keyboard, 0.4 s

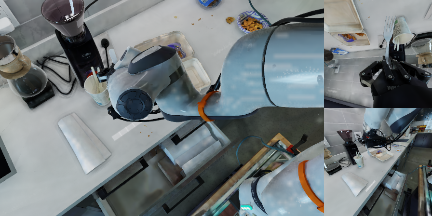R -143 617 460, -27 62 74, -94 1 -35, 14. Camera 836, 0 89 45, 100 0 0

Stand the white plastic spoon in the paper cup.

> a46 r23 s9 i10 e3 j3 x14
